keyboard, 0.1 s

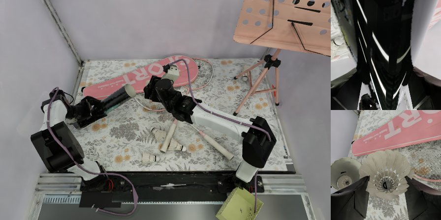R -80 704 521, -42 33 85, 83 52 21, 48. L -325 819 490, 48 77 41, -34 -27 90, 66. Camera 955, -2 86 51, 100 3 0

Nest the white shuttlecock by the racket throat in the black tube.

R> a2 r3 e2 j4 x20 L> x41
